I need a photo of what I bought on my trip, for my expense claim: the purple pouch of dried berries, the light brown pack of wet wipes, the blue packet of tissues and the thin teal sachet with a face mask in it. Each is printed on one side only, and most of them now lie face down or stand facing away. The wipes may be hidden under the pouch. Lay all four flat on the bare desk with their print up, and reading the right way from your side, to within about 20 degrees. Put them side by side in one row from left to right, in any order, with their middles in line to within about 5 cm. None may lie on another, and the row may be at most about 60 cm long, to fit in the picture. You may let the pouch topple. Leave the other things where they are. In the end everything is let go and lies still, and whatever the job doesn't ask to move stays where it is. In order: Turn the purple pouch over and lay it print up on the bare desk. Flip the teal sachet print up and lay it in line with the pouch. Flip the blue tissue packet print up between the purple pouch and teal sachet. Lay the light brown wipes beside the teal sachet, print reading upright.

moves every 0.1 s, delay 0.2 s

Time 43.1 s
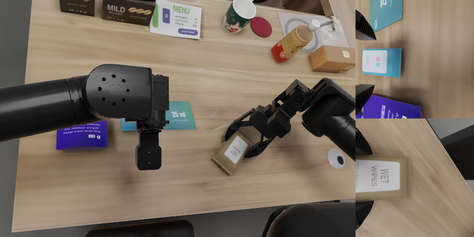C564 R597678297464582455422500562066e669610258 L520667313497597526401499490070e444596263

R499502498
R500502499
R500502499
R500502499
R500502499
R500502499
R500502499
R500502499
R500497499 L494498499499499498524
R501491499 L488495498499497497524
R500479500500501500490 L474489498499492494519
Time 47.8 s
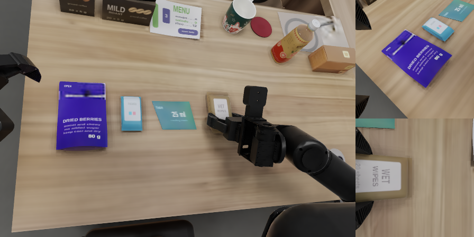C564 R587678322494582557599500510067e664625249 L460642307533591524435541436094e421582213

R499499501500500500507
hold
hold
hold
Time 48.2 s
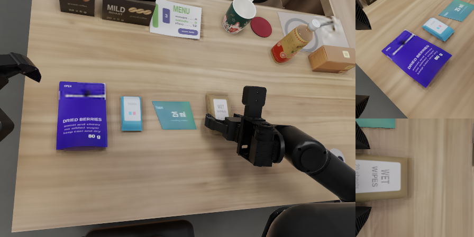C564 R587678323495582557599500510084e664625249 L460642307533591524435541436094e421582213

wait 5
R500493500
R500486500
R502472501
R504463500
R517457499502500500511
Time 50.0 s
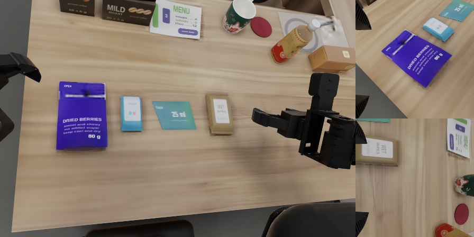C564 R608645318494581558599500510095e683587241 L460642307533591524435541436094e421582213

hold
hold
hold
hold
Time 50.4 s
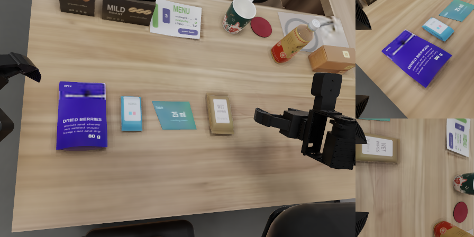C564 R608646317494582558599500510095e683585241 L460642307533591524435541436094e421582213

hold
hold
hold
hold
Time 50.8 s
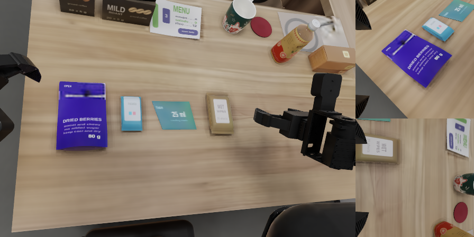C564 R607646317494582558599500510095e683585241 L460642307533591524435541436094e421582213

hold
hold
hold
hold
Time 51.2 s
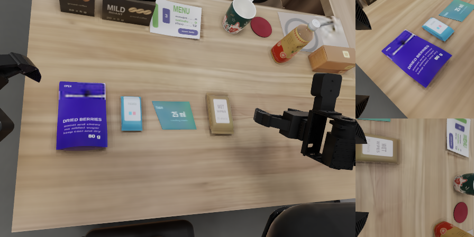C564 R607646317494582558599500511095e683585241 L460642307533591524435541436094e421582213

done
